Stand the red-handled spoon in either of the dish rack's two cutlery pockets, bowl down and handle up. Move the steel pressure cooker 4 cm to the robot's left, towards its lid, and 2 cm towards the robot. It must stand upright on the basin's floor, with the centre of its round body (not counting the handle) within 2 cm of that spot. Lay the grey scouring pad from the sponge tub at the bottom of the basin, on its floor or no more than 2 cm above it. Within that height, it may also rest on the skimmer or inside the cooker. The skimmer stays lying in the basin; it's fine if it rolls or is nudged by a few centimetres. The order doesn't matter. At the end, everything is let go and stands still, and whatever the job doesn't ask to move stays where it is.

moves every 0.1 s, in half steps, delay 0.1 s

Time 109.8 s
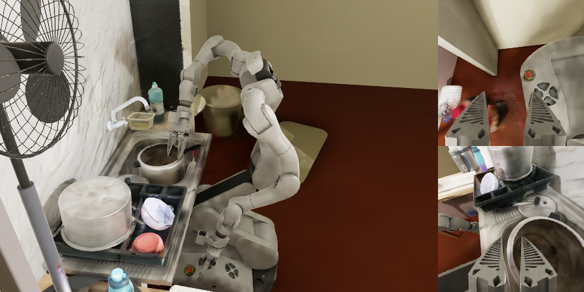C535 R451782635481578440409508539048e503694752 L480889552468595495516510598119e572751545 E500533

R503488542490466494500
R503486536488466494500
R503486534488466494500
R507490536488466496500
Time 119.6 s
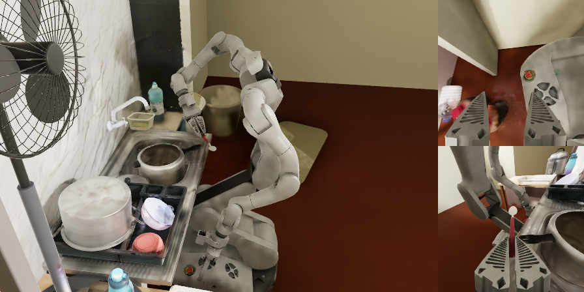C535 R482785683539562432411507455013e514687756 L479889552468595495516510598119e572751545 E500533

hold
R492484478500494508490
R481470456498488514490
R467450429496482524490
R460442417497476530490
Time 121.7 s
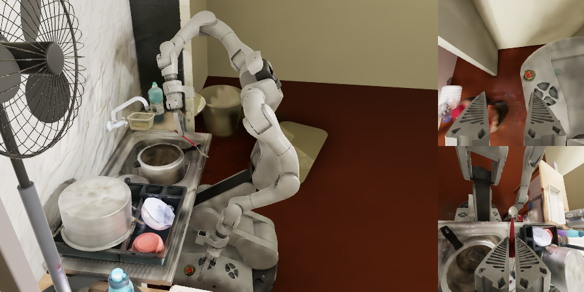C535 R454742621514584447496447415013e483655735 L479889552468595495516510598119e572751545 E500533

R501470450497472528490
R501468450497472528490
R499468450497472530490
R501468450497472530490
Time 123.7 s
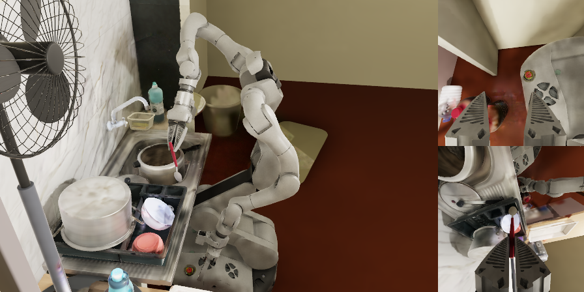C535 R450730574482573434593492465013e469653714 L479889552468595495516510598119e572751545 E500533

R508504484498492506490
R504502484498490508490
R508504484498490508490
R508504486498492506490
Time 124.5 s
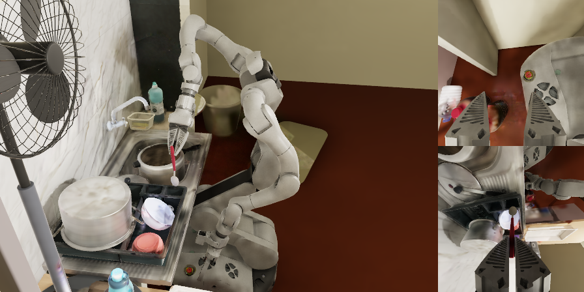C535 R451730568480569431597504476013e467654711 L479889552468595495516510598119e572751545 E500533

R502506498
R502504500
hold
hold
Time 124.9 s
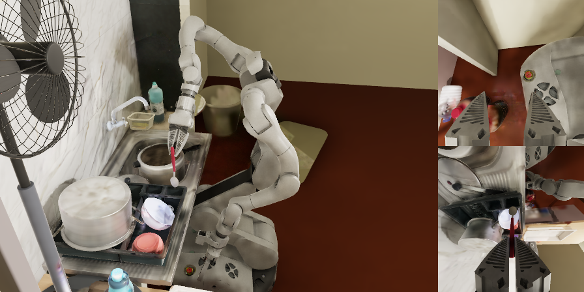C535 R452730567481569430597503477013e466655710 L479889552468595495516510598119e572751545 E500533

hold
hold
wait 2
R494512500
R488522498
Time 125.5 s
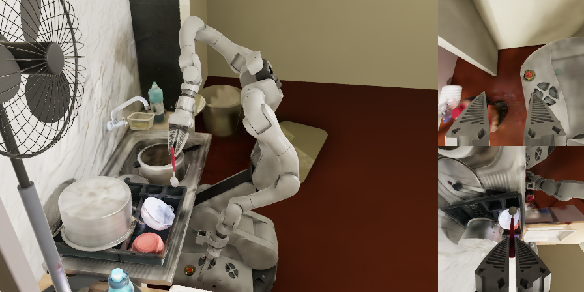C535 R451731567481569430597504477013e466656710 L479889552468595495516510598119e572751545 E500533

R488542498
R492556496
R498562496
R500558498
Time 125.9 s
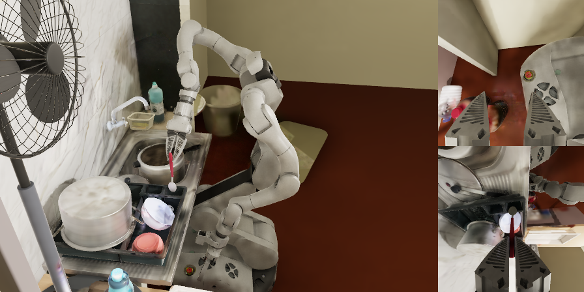C535 R449741567481570431597504477013e464661709 L479889552468595495516510598119e572751545 E500533

R504542498
R506534496
R504530496
R504530498
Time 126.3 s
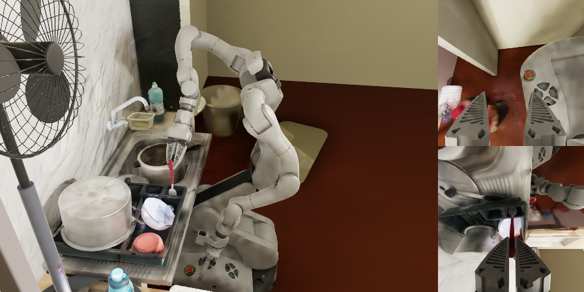C535 R449748567481570431597504477013e462667709 L479889552468595495516510598119e572751545 E500533

R502522498e496526502
R502518498
R502514500
R498512502
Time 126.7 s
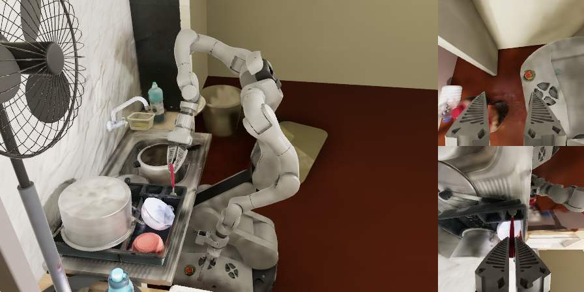C535 R450752567481569431597504477013e461671708 L479889552468595495516510598119e572751545 E500533

R498512500
R498512500
R500512500
R500508498
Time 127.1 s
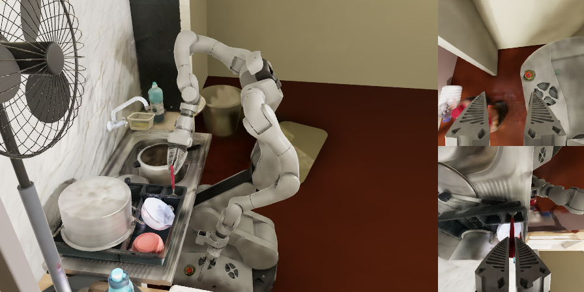C535 R449754567481570431597504477013e461672708 L479889552468595495516510598119e572751545 E500533

R500504498
hold
R498500498498502500538
R498500498498502500538
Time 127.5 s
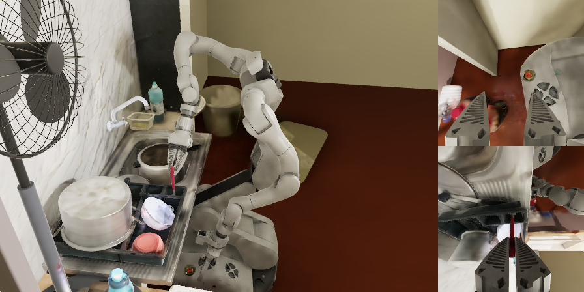C535 R449755567481570431597504477016e461673708 L479889552468595495516510598119e572751545 E500533

R500500498500500500530
R502500500500500500507
hold
hold
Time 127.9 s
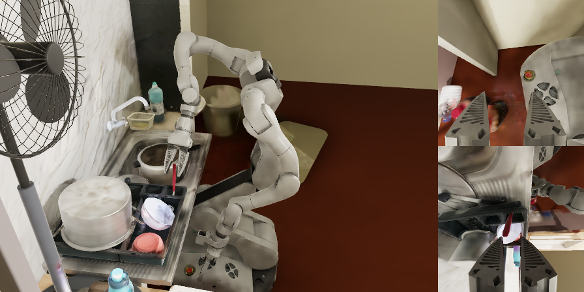C535 R449755567481569431597504477048e461673708 L479889552468595495516510598119e572751545 E500533

hold
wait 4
R504484518
R511466534
R517444556
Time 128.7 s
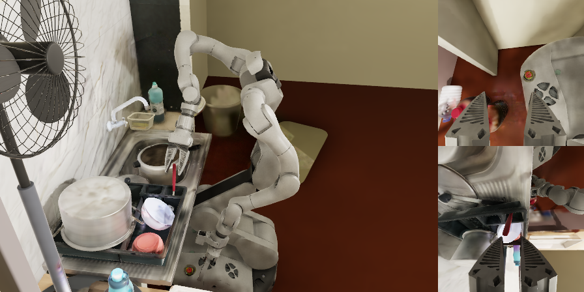C535 R450752570480569430597504476048e463670713 L479889552468595495516510598119e572751545 E500533

R523430568
R521422574
R519422574
R509452546
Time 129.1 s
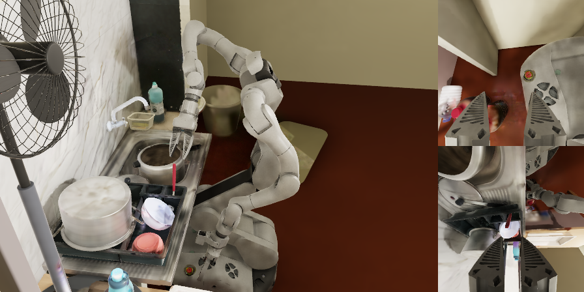C535 R455740582481569430597503477048e470664723 L479889552468595495516510598119e572751545 E500533

R500482518
R502500504
R506502502
hold
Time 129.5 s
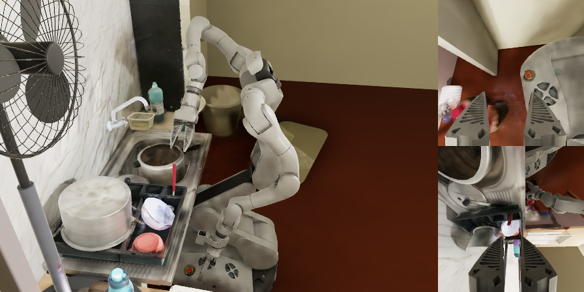C535 R455736586480569430597504476048e474661729 L479889552468595495516510598119e572751545 E500533

hold
hold
hold
hold
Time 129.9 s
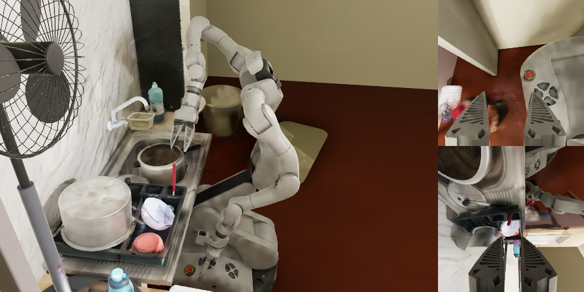C535 R455736586480569431597504476048e474661729 L479889552468595495516510598119e572751545 E500533

hold
hold
hold
hold
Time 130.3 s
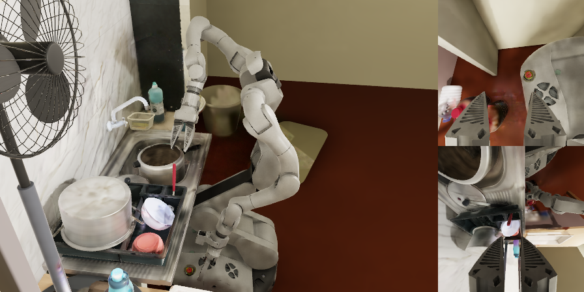C535 R455736586480569431597504476048e474661729 L479889552468595495516510598119e572751545 E500533

hold
hold
hold
hold
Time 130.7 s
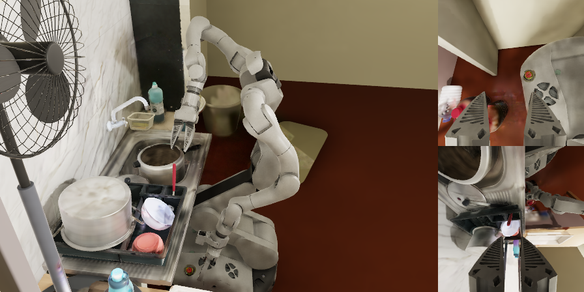C535 R455736586480569431597504476048e474661729 L479889552468595495516510598119e572751545 E500533

done
